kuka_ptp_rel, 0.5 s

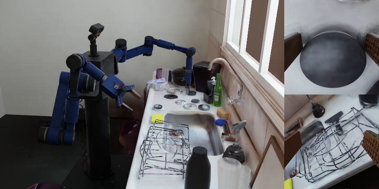R joints 86 -66 -146 84 120 43, 332 -503 296, 79 1 -61, -32 -84 -43, 75. L joints 8 27 -62 73 -78 -6, 550 519 9, 0 0 -100, 9 100 0, 73. Torso joints 0. Base. Camera 573 -1696 790, -17 92 -34, 98 18 0

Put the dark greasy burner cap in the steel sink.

L: PTP_REL {A1 -0.68, A2 -0.01, A3 -0.19, A4 0.00, A5 -0.74, A6 -0.06}
L: GRIP(58.0)
